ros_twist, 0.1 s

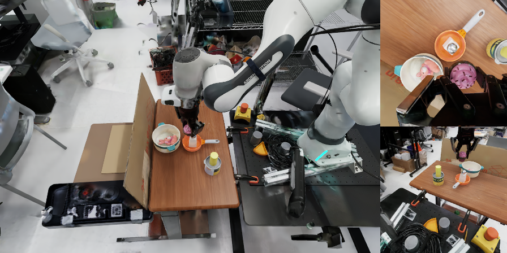R 555 31 152, -1 -2 -100, -68 74 -1, 50. Camera 527 554 824, 3 -63 -78, -100 -5 0

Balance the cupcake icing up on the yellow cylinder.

twist: {linear: {x: -0.159, y: 0.162, z: -0.007}, angular: {x: -0.03, y: 0.00, z: -0.54}}
gripper: {position: 0.010}
